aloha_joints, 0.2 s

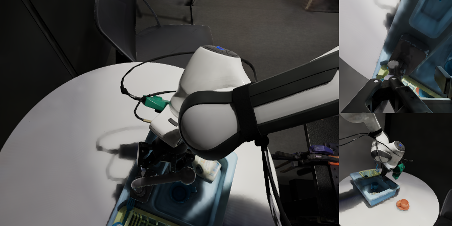R joints -17 31 13 -107 49 145 -145, 698 19 145, 32 50 -81, -91 -7 -40, 50. Camera 652 127 721, 4 -45 -89, -100 -10 0
[-0.301, 0.548, 0.233, -1.867, 0.856, 2.528, -2.533, 0.60]

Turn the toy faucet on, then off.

[-0.300, 0.547, 0.234, -1.865, 0.855, 2.525, -2.530, 0.59]
